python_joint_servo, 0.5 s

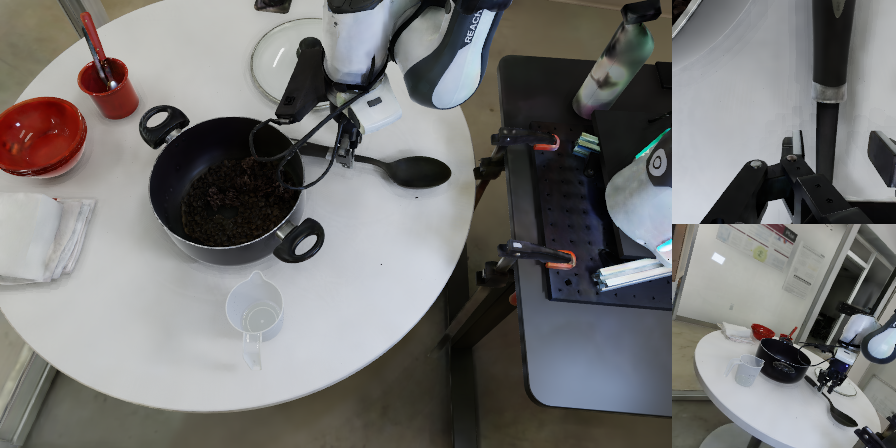R joints -36 40 11 -133 -50 169 -146, 438 -143 37, -2 -2 -100, -21 -98 3, 51. Camera 431 378 775, 3 -45 -89, -100 -7 0
arm.servo_j([-0.635, 0.697, 0.191, -2.317, -0.872, 2.942, -2.545])
arm.gripper.move(0.051)

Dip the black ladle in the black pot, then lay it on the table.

arm.servo_j([-0.647, 0.763, 0.195, -2.268, -0.911, 2.967, -2.525])
